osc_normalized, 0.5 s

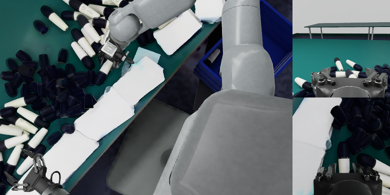R 427 -231 73, 19 29 -94, 98 -9 17, 45. L 530 211 217, 95 -15 -27, -16 -99 -1, 89. Camera 154 -13 1210, 7 -15 -99, -91 -41 0

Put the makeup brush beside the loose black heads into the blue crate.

[0.041, 0.034, -0.147, -0.137, 0.014, -0.027, -0.03, 0.000, 0.000, 0.000, 0.000, 0.000, 0.000, -1.00]
